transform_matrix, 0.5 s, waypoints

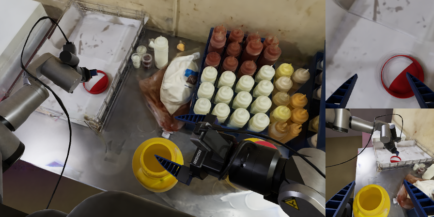R 298 11 373, 16 89 -42, 99 -16 2, 101. L 523 461 79, 43 24 -87, 47 -88 -1, 101. Camera 133 -23 925, 39 13 -91, 31 -95 0
right matrix: 0.047 0.986 0.157 0.298 0.420 -0.163 0.893 0.011 0.906 0.024 -0.422 0.373; gripper: 0.101
left matrix: 0.768 0.473 0.432 0.523 0.405 -0.881 0.245 0.461 0.497 -0.013 -0.868 0.079; gripper: 0.101

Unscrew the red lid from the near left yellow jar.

right matrix: 0.208 0.862 0.462 0.357 0.361 -0.507 0.783 -0.123 0.909 0.004 -0.417 0.326; gripper: 0.102
left matrix: 0.767 0.474 0.433 0.523 0.406 -0.881 0.245 0.460 0.497 -0.012 -0.867 0.079; gripper: 0.102
